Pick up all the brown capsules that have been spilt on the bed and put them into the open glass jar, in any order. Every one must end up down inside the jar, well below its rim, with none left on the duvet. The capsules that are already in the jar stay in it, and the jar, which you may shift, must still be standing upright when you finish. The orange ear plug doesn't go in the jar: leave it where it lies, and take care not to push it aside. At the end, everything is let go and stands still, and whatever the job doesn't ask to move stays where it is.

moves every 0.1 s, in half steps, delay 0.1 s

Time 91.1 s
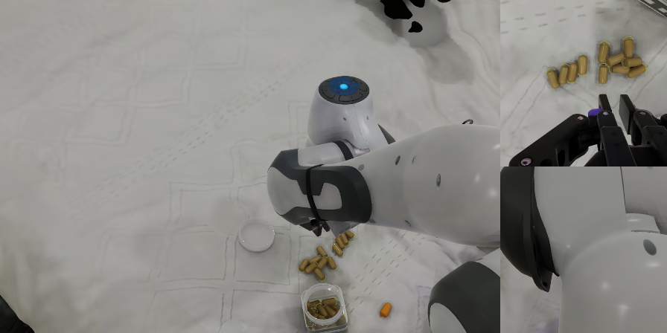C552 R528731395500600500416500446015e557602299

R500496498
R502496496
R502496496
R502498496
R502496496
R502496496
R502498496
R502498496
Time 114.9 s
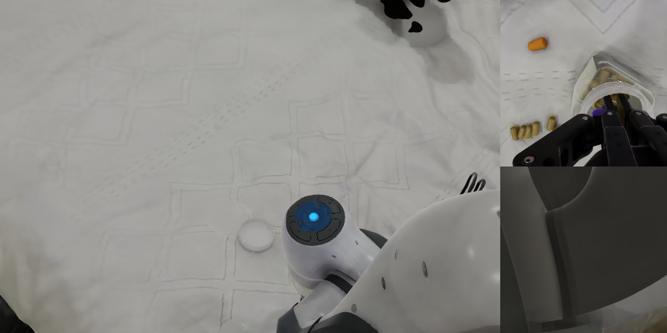C552 R527729356515598514424520438008e550580276

hold
hold
R498504498
R496504498
R496502498
R496502498
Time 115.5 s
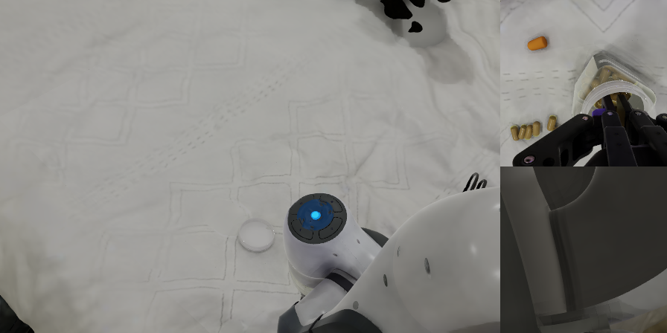C552 R527729356514598514423519439008e550580277

hold
hold
hold
hold
hold
R502498500500498500514
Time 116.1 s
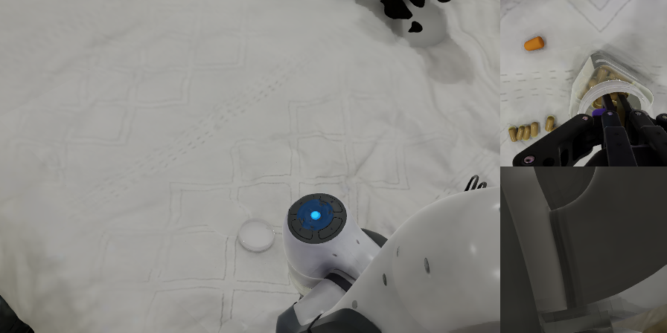C552 R527729356513598513423519439008e550580277

R502498500500498500507
R500484496500498500507
R500468492
R498442486
R496418480
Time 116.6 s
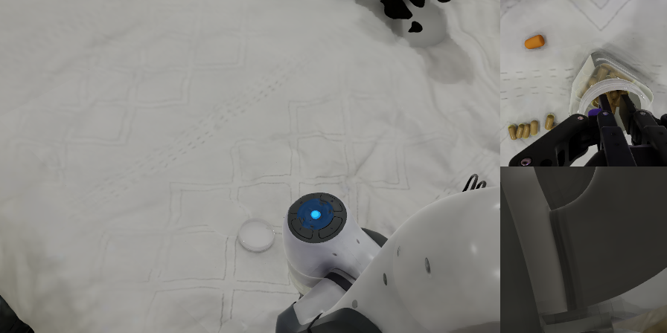C552 R526728356513598514423519439015e551580277

R506406508496506502500
R518402538492514506500
R531432580488522510500
R539464614484526512500
R539510626482528512500
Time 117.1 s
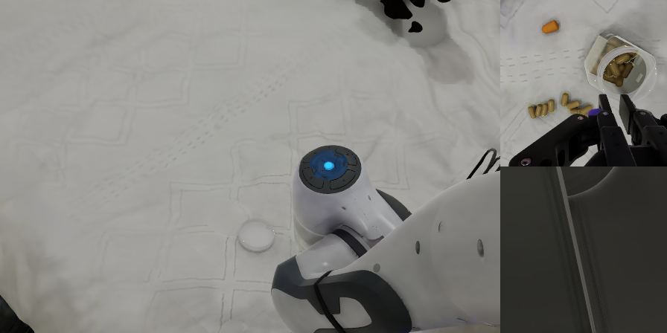C552 R527715364509599512418514444015e556576275

R533548630482528514500
R519576606484524512500
R509590584484520510500
R499582554488512506500
R492566532492506502500
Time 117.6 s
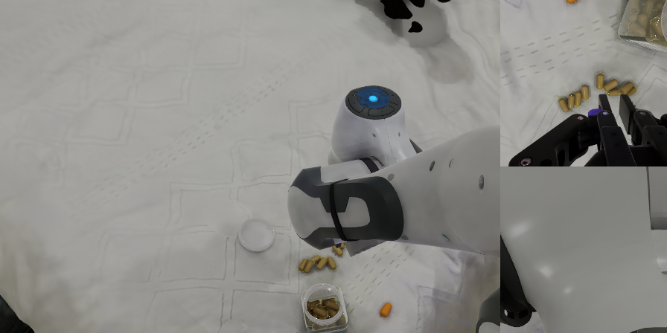C552 R535722384500600503409502458015e559586289

R488542516494502500500
R488524508
R492508504
R496500502
hold
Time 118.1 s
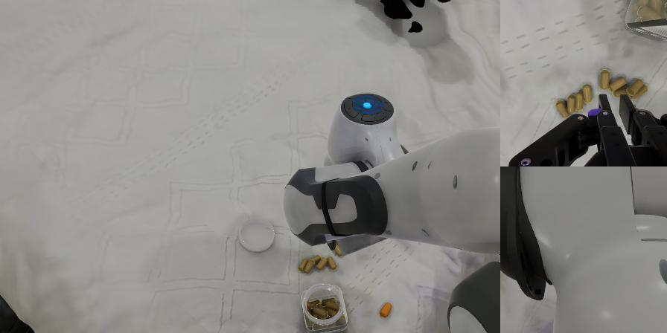C552 R534730388500600502409500459015e558594295

R500498496
R500498494
R500498494
R500498496
hold
hold
